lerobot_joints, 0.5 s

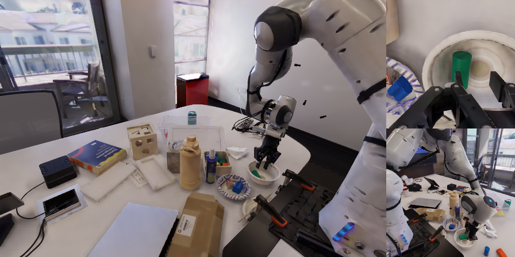R joints 7 47 -36 -131 72 135 120, 353 -206 65, 0 32 -95, -52 -81 -27, 40. Camera 50 533 655, 65 -60 -47, -67 -74 2
{"j1.pos": 6.6, "j2.pos": 47.1, "j3.pos": -35.7, "j4.pos": -130.8, "j5.pos": 72.2, "j6.pos": 135.5, "j7.pos": 120.1, "grip.pos": 46}

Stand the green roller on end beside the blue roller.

{"j1.pos": 5.2, "j2.pos": 45.5, "j3.pos": -34.1, "j4.pos": -133.0, "j5.pos": 76.4, "j6.pos": 135.8, "j7.pos": 118.1, "grip.pos": 46}
